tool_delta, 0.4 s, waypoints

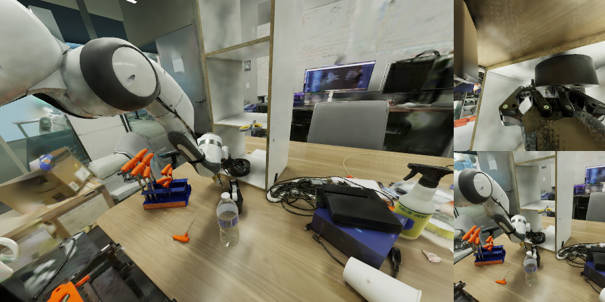R 61 429 694, 77 56 31, -38 1 92, 33. Camera 487, -3 41 91, 100 8 0

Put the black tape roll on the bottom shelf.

R501499498500500500526
